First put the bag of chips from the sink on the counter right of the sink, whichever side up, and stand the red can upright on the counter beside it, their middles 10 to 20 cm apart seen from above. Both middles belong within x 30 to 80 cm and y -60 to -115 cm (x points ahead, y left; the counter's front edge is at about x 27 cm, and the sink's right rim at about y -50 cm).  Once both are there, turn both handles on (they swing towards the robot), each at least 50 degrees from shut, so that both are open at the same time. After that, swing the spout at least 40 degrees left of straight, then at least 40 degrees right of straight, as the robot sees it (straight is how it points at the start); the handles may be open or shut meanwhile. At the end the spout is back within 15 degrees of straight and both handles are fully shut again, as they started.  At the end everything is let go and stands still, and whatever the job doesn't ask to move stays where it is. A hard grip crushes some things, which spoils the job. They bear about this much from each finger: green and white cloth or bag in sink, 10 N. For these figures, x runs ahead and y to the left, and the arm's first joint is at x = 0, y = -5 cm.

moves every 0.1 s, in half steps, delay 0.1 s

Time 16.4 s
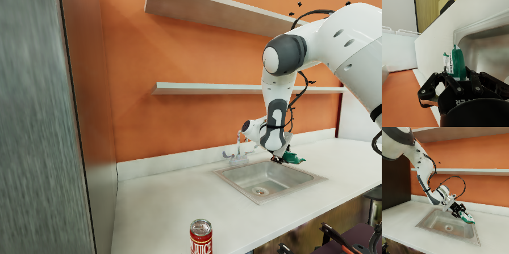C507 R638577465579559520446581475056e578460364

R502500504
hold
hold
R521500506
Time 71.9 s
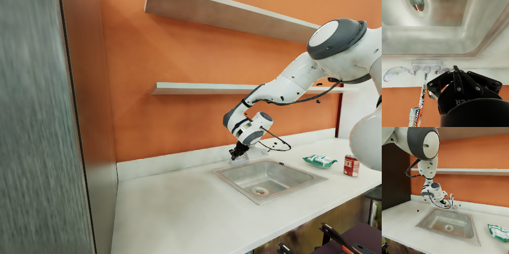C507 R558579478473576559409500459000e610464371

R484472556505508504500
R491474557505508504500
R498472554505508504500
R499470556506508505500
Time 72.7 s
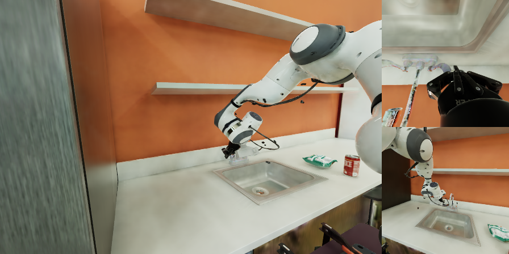C507 R550578484474576560408501460000e599465372

R498480542502504504500
R501480541503504505500
R507480536503506505500
R512484533503506505500
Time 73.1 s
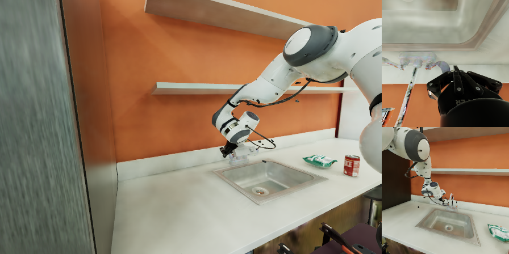C507 R548577486474576560409501460000e594465372

R515486530502506504500
R513488528502506504500
R514488527502506504500
R514488527502504504500
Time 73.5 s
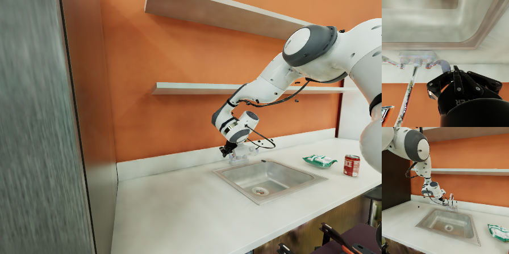C507 R548577486475575561408501460000e594465372

R516490525502504504500
R514494521
R500500500500500500500
R500500500
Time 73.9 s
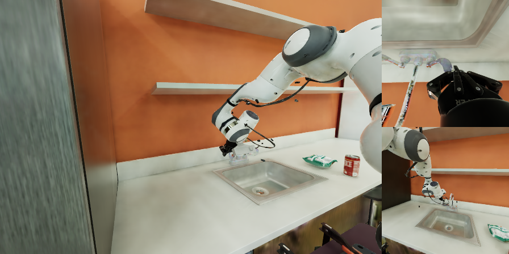C507 R548575488475575562408501461000e594465372

R495504493
R495504493
R495504493
R488492483
R483480474499500502500
R489470456
R497462439
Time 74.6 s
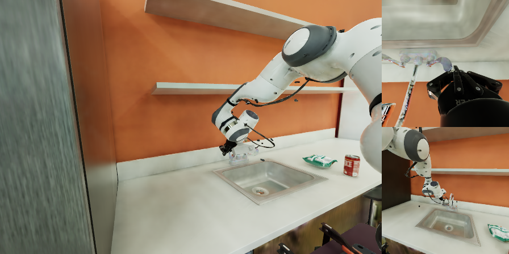C507 R547575488474574562408500461000e594464372

R516458418
R536458403
R536468419
R556482439
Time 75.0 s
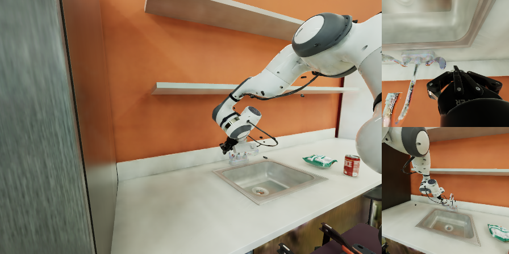C507 R548570480473574561407498462000e599460368

R569496458
R581510478
R589520494
R562516498
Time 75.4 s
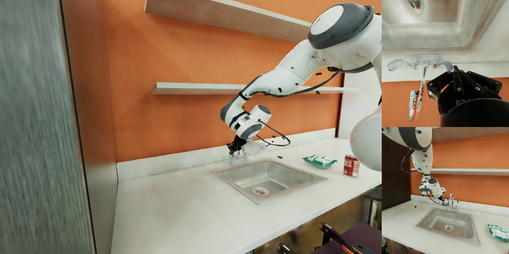C507 R558570476474575561407499462000e608457366

R539520508
R520522513
R498522522
R486524530
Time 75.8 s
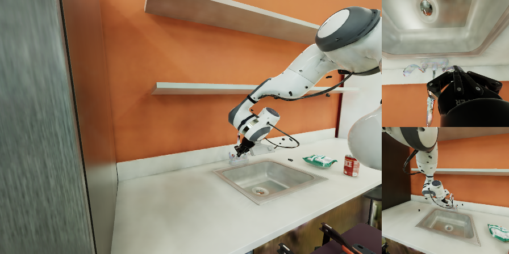C507 R567574477475576560407499463000e614459366

R485514529
R487508526
R489502520506498499500
R492498517505498497500
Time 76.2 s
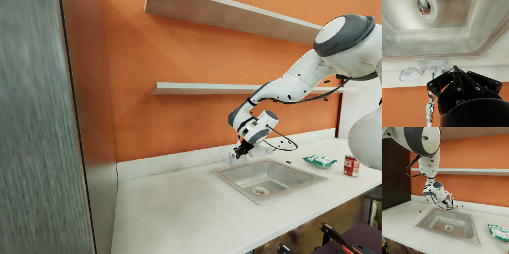C507 R566577478474576560407498463000e615462369

R482496519505498497500e483506509
R467494522505498497500
R456494524
R449494523
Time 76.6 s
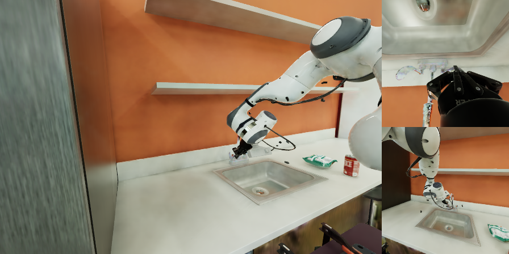C507 R564577480474575560408499462000e613463370

R447494525
R450494524
R456494526
R460494525
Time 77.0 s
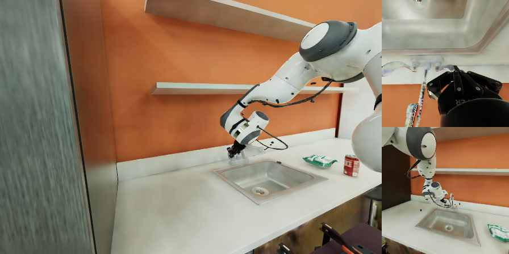C507 R557577483475575561408501461000e605464371

R471494520
R476492517
R480494515
R480494515
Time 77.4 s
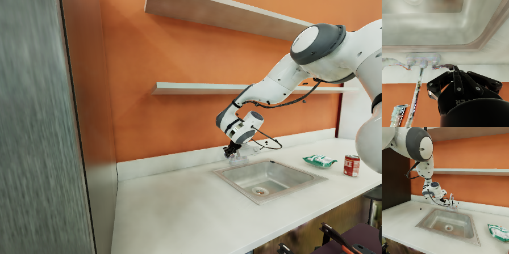C507 R553577486475575562408501461000e600464372

R480492515
R480492515
R480492515
R484492510
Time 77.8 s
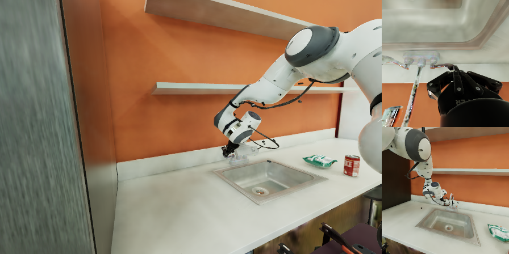C507 R551577488475575562408501461000e596465372

R488492506
R486490504
R486490504
R486490504
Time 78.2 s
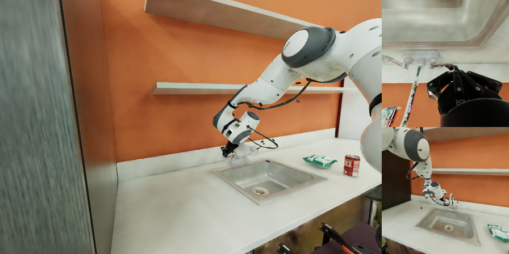C507 R551577489476575562408502462000e594465372

R486490504
R486490504
R486490504
R486490504
R503490487
R521490471
R543490452
R568494437
R580500428
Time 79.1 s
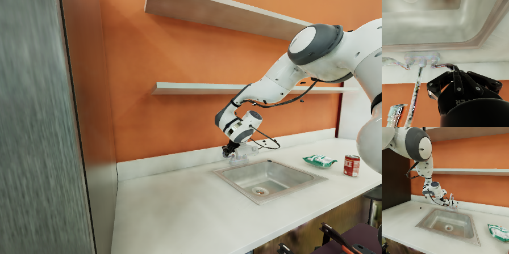C507 R553576486475575562407499463000e600464372

R587500436
R588500447
R589496458
R560494469
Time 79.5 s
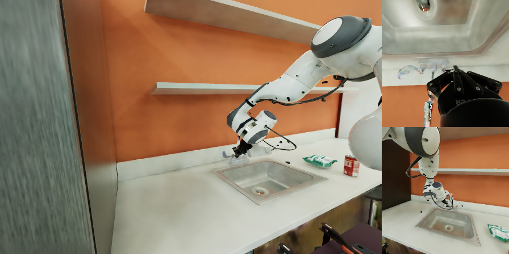C507 R567576479475575561407499463000e615462369

R561492474
R563492478
R573492482503494500500
R556492484503494500500
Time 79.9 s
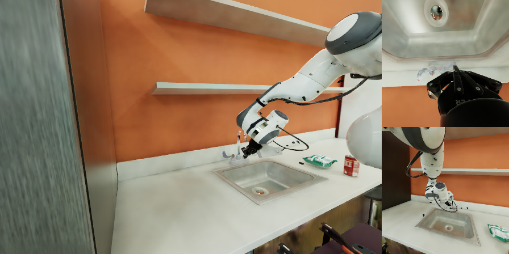C507 R579576477476575562407500464000e623462366

R554490502502494501500
R552488521502494501500
R550486534502494501500
R543486552503494500500
